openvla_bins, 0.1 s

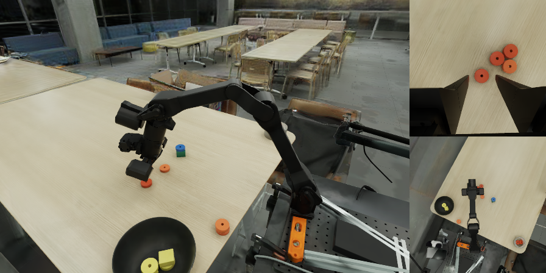R -187 109 700, -33 78 54, 14 -52 84, 50. Camera 515, 0 -85 -52

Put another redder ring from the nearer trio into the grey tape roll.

128 129 130 128 128 128 146
